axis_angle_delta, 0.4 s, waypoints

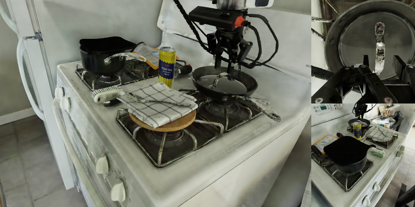R 760 -51 122, 11 -2 -99, 5 100 -2, 44. Camera 228 -377 351, 54 65 -53, 79 -62 4

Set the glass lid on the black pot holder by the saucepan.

position: 1.0 0.2 -2.9; rotation: 0.43 -0.89 0.14 1.7; gripper: 4.5
